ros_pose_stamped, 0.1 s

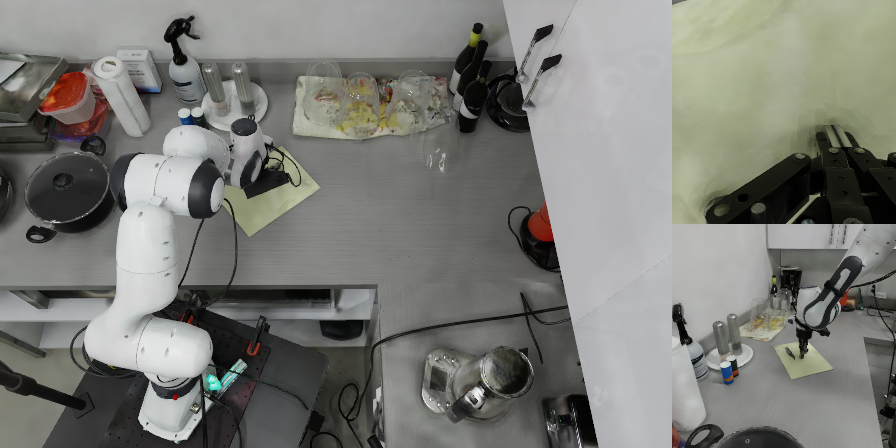R 600 78 15, 2 1 -100, -71 71 0, 1. Camera -122 -452 1474, 42 16 -89, 35 -94 0
pose: {position: {x: 0.6001, y: 0.0779, z: 0.0149}, orientation: {x: -0.383, y: 0.924, z: 0.003, w: 0.011}}
gripper: {position: 0.0007}

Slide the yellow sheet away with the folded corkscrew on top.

pose: {position: {x: 0.5979, y: 0.1109, z: 0.0055}, orientation: {x: -0.367, y: 0.930, z: -0.001, w: -0.002}}
gripper: {position: 0.0003}
